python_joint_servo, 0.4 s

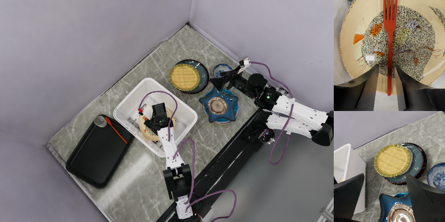R joints 8 48 32 5 9 27, 326 -271 233, 98 -1 -19, -9 -91 -41, 86. L joints -31 120 93 -45 -15 -33, 393 90 56, 39 5 -92, 6 -100 -3, 33. Camera 188 232 1119, 21 -22 -95, -72 -69 0
right.servo_j([0.135, 0.838, 0.558, 0.083, 0.152, 0.466])
right.gripper.move(0.086)
left.servo_j([-0.550, 2.094, 1.626, -0.783, -0.258, -0.578])
left.gripper.move(0.033)

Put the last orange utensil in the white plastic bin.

left.servo_j([-0.552, 1.998, 1.758, -1.013, -0.234, -0.580])
left.gripper.move(0.032)
